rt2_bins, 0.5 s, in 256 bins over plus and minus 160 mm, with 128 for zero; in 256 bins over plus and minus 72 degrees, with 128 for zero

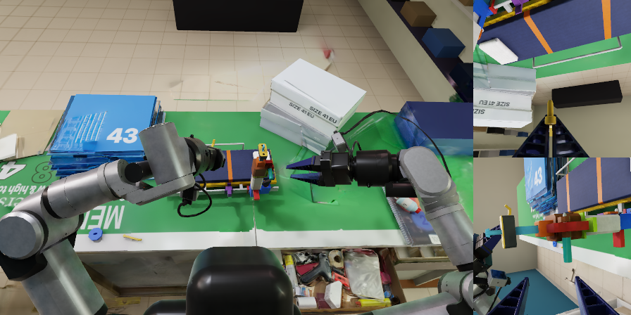R 396 -192 307, 32 86 -40, -2 -42 -91, 47. L 457 33 312, 60 -20 -78, 32 95 0, 5. Camera -5 -1 922, 59 -6 -81, -4 -100 4

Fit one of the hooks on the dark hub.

0 128 128 128 128 128 128 141 137 40 164 128 124 117 255
